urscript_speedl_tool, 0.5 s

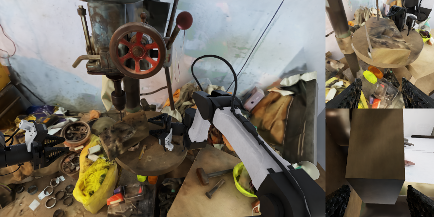R -22 561 556, -99 6 14, -6 -100 4, 71. L -310 488 381, 75 32 58, 62 -1 -79, 51. Camera 623, 3 63 77, 100 -6 0

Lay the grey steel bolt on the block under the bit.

speedl(in_tool([-0.055, 0.031, -0.129, 0.49, -0.65, 0.47]), a=5) # right
rq_move(65) # right
speedl(in_tool([0.095, 0.204, 0.155, -0.26, -0.11, -0.01]), a=5) # left
rq_move(119) # left
